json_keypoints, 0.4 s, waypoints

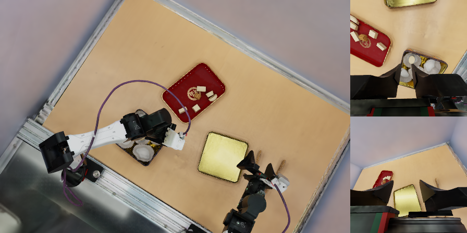R 361 -277 235, 98 6 -20, -2 -94 -34, 81. L 275 75 109, 19 -46 -87, -97 -21 -10, 33. Camera 183 -42 1485, 12 8 -99, 52 -85 0
{"right": {"points": [244.0, -283.6, 258.9, 362.2, -229.2, 252.1, 360.6, -324.6, 217.8]}, "left": {"points": [252.6, 131.1, 212.5, 249.3, 69.9, 105.9, 301.1, 80.9, 111.3]}}

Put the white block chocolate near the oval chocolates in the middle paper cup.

{"right": {"points": [244.0, -283.6, 258.9, 362.2, -229.2, 252.2, 360.6, -324.6, 218.0]}, "left": {"points": [336.9, 101.3, 204.8, 359.9, 44.9, 98.0, 397.4, 82.7, 99.4]}}
